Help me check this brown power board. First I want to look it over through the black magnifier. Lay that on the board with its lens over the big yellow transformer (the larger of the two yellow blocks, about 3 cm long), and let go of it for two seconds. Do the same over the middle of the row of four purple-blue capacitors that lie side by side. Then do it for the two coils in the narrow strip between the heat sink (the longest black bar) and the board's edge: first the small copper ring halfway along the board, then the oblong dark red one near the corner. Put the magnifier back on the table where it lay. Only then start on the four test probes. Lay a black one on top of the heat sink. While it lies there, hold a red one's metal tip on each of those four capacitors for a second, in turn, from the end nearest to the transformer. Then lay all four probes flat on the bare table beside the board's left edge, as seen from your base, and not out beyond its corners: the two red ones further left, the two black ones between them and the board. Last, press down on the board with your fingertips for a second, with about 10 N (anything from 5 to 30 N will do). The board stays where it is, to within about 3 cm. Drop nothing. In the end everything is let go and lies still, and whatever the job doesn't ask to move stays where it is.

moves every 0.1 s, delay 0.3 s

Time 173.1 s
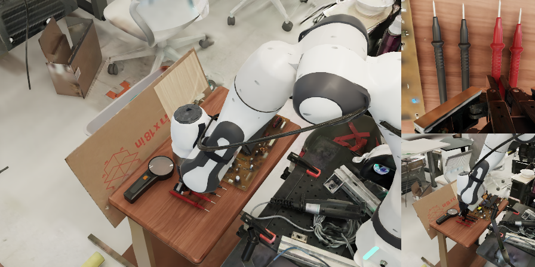C552 R491788422500600500449500414009e555633390

R499504506
R499502506
R499502505
R499502505
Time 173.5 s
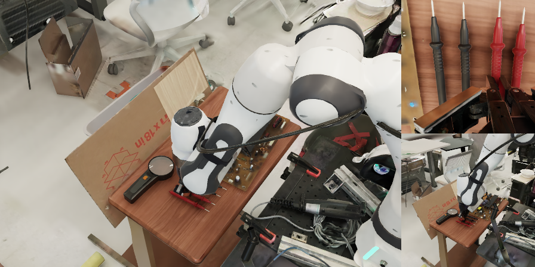C552 R491790423500600500449500414009e554635390

R500502505
R500502503
R500501502
hold
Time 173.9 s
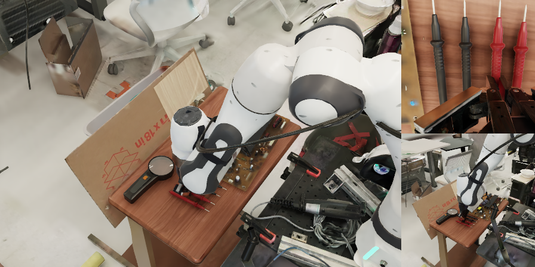C552 R491790423500600500449500414009e554635390

hold
hold
hold
hold
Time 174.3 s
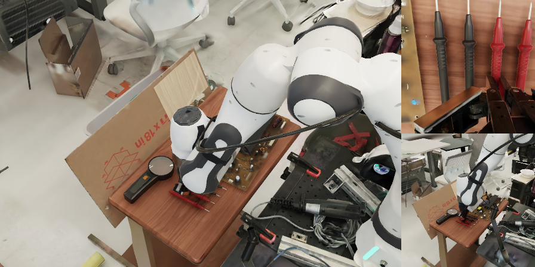C552 R491791424500600500449500414009e554636391

R501499500500500500514
R501499500500500500508
R501499500500500500508
hold
